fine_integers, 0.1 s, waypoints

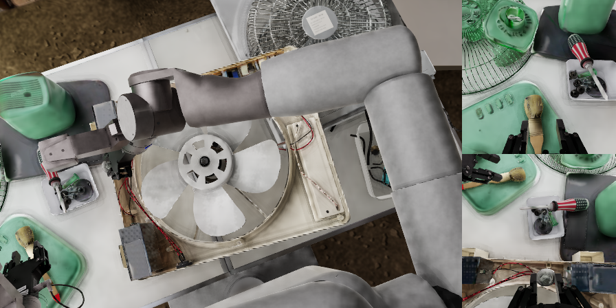R 381 157 166, 3 47 -88, 100 -5 1, 24. L 290 382 93, 72 7 -69, 10 -100 0, 37. Camera 151 -1 1017, 19 -7 -98, -36 -93 0
38121,15743,16618,-20043,-19082,-5051,2366,29025,38193,9297,-28551,-1403,-12168,3737

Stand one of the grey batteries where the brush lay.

37986,17860,15354,-19963,-19262,-4815,0,28984,38233,9277,-28553,-1383,-12165,3906
